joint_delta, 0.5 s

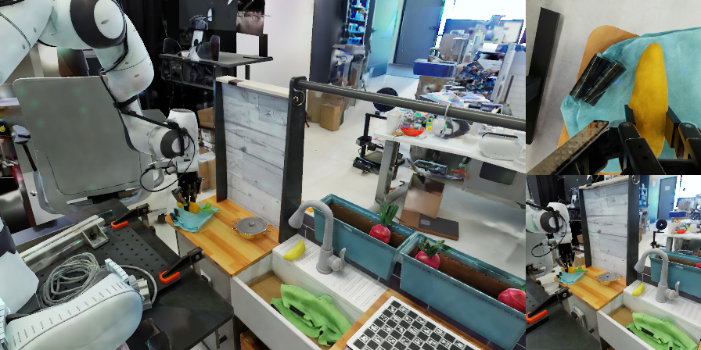R joints 27 53 -2 -107 7 158 90, 539 255 45, -3 2 -100, 94 33 -3, 27. Camera 83 -651 663, 59 67 -45, 75 -66 0

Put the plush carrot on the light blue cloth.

R515533486531493513510474
